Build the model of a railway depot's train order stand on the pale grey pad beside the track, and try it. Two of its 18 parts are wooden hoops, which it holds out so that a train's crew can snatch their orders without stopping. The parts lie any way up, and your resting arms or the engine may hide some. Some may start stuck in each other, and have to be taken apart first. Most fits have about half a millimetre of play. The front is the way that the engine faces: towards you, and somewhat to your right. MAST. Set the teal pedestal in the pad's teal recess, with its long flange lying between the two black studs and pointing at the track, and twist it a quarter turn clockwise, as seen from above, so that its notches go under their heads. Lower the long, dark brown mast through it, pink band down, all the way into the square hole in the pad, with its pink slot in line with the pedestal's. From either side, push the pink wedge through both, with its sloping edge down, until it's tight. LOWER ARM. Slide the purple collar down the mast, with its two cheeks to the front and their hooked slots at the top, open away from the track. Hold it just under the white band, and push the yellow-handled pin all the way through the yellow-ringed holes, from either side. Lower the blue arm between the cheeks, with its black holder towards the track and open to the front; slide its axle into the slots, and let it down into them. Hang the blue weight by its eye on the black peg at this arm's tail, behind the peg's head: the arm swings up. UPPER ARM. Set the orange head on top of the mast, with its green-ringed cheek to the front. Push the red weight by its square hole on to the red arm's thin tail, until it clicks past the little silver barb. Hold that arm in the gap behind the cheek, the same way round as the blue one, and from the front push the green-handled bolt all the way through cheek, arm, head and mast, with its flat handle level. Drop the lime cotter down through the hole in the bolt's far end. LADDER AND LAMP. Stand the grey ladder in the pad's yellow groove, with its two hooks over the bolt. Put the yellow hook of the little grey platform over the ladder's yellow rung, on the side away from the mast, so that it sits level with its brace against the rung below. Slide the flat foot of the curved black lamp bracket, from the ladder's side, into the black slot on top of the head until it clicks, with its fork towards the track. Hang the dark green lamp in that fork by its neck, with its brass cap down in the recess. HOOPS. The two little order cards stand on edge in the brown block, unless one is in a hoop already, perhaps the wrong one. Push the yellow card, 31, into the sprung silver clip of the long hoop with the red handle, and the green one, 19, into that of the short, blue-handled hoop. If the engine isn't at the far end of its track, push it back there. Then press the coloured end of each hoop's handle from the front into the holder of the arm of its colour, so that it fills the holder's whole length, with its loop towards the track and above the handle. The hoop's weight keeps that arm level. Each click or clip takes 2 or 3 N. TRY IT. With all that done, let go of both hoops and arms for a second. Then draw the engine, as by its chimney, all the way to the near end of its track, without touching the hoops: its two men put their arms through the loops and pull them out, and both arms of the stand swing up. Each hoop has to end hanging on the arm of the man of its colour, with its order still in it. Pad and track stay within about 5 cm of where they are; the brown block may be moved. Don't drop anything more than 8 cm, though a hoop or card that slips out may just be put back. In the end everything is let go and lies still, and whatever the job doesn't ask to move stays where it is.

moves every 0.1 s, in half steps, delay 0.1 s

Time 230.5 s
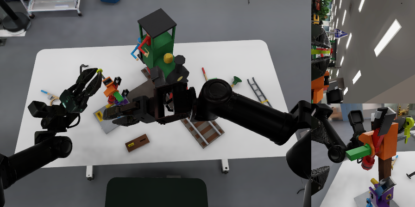C567 R461662304413548493549587499046e591622271 L453648343568451554562498421018e396637249

R577522524507500485500
R553518519506500489500 Le500508490
R554518517506500491500e521496486 L495504497e501510486
R564522515506500489500e526494483 L485510493
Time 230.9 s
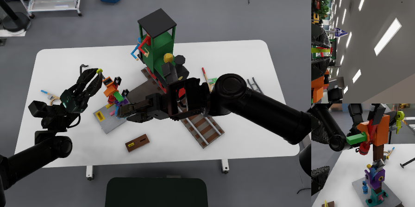C567 R472664307417555494555584503046e596618269 L453648343568450554561498421018e396637248

R577524524507502487500 L486512491
R554516517504500491500 L489508494
R553514519506500491500 L482510488
R564520517506500489500 L473516480
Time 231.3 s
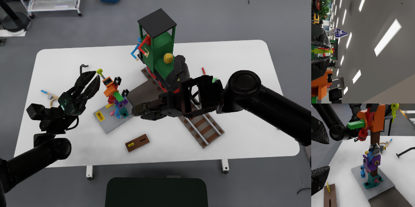C567 R483668309420560496560580507046e601616267 L451650341568450554561498421018e396638246

R577524522507502487500 L468522479
R554516517506500491500 L478514487
R552514517506500491500 L491506496
R562518517506500489500 Le500508488
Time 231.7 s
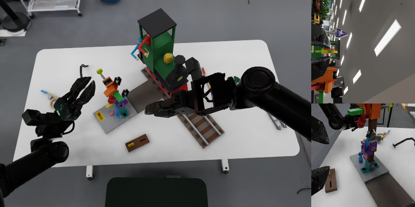C567 R495671312425566498565575510046e604614265 L446653338568451554561498421018e395639244

R577522522507500485500 Le500508488
R554516517506500491500
R552514517506502491500e513498488
R564520515506500489500
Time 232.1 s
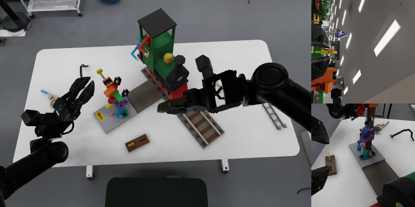C567 R506674316429571500570570514046e607611263 L446653338568450554561498421018e395640243

R577522522507500487500
R554516515504502491500
R552512517506502491500
R564516517506500489500
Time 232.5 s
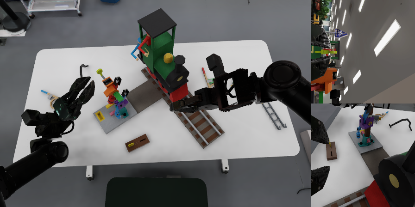C567 R517677318434575503575564517046e610610261 L446653338568451554561498421018e396640243

R577518522507500487500
R554512517506500491500
R552512515506500491500
R562516515506500489500
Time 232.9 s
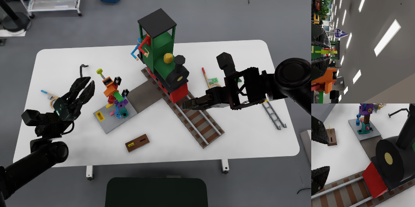C567 R529680321440580505579558521046e612608260 L446653338568451554561498421018e396640243

R577520522507500487500
R552512515506500493500
R552512517506502491500 Le500506490
R564516517506500489500 Le500506490
